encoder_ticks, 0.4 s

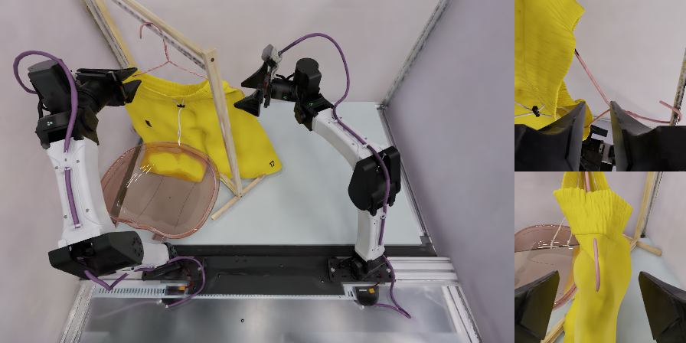R joints 26 117 107 16 -54 5, 441 70 366, 17 98 8, 99 -17 0, 86. L joints 20 80 99 -35 24 -82, 399 344 462, 97 -8 -25, 24 -5 97, 26. Camera -121 3 852, 51 3 -86, 1 -100 -3
2346,3374,3265,2230,1437,2108,86,2270,2957,3172,1651,2318,1116,26

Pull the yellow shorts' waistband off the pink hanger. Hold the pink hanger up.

2391,3443,3376,2159,1484,2098,86,2226,3036,3242,1596,2265,941,25
